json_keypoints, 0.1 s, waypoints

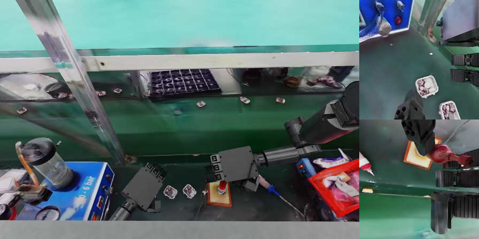R 323 -157 133, 16 -4 -99, -38 -92 -2, 17, tips -59 -74 130, -64 -106 129, -33 -101 107, -6 -90 64. L 307 128 65, 8 22 -97, 99 -9 6, 72, tips -58 71 137, -71 150 129, -49 176 130, -11 105 32. Base. Camera 59 2 755, 66 1 -75, 0 -100 0
{"right": {"points": [303.8, -152.2, 251.5, 330.4, -140.0, 133.6, 316.2, -174.6, 132.7], "thumb": [-59.1, -73.8, 130.3], "index": [-64.4, -105.6, 129.2], "middle": [-32.9, -100.9, 107.1], "ring": [-5.6, -90.1, 63.9]}, "left": {"points": [296.9, 101.1, 181.5, 352.5, 124.1, 68.0, 261.1, 132.0, 62.1], "thumb": [-57.8, 71.2, 136.6], "index": [-71.4, 150.4, 128.8], "middle": [-49.4, 176.4, 130.0], "ring": [-11.1, 104.7, 32.2]}, "base": [0.0, 0.0, 0.000]}

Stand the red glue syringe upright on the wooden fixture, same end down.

{"right": {"points": [304.0, -152.6, 247.5, 329.8, -141.6, 129.6, 316.9, -173.0, 128.7], "thumb": [-59.3, -73.4, 130.8], "index": [-64.2, -105.0, 128.7], "middle": [-32.8, -100.5, 106.5], "ring": [-5.7, -90.0, 63.8]}, "left": {"points": [297.8, 99.6, 181.9, 353.1, 123.8, 68.3, 260.7, 131.8, 63.0], "thumb": [-57.6, 72.4, 135.8], "index": [-71.4, 150.3, 128.8], "middle": [-48.8, 175.2, 129.9]}}
